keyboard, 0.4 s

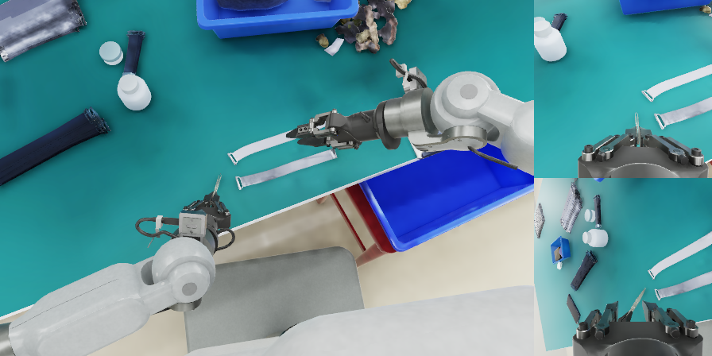R 55 833 306, -76 64 9, 64 77 -8, 36. L -109 969 233, 5 77 63, 100 0 -7, 6. Camera 1040, 0 96 27, 100 0 0

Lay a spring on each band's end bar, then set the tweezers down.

R> x1 L> a1 f1 w4 x1
